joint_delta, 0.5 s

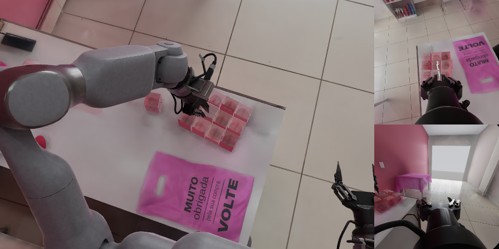R joints -97 64 72 135 36 -35 -25, 420 -332 147, 94 23 -27, 25 -97 2, 88. L joints 102 66 -54 -103 -77 4 40, 451 87 79, 3 -35 -94, -98 15 -9, 15. Camera 104 26 1110, 28 9 -96, 32 -95 0

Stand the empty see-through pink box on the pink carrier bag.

L491498500497498502505485
